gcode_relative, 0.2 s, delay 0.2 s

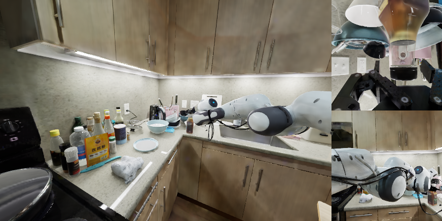R 906 -397 198, 83 -36 -43, 40 92 0, 74. Camera 268 438 434, 76 -62 -21, -63 -77 3

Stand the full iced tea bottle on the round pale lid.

G91 G1 X0.1 Y0.3 Z0.0 A0.0 B0.0 C0.0 S14.5
